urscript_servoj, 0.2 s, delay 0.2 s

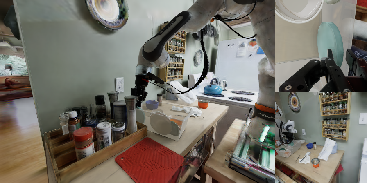R joints 21 20 13 -118 23 141 1, 483 380 124, -9 33 -94, -21 92 34, 30. Camera 32 756 326, 75 -63 -20, -64 -76 -1
servoj([0.3596, 0.3532, 0.2292, -2.0629, 0.3954, 2.4634, 0.0182])
rq_move(169)

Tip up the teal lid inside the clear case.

servoj([0.3622, 0.3661, 0.2283, -2.0624, 0.3928, 2.4883, 0.0130])
rq_move(168)
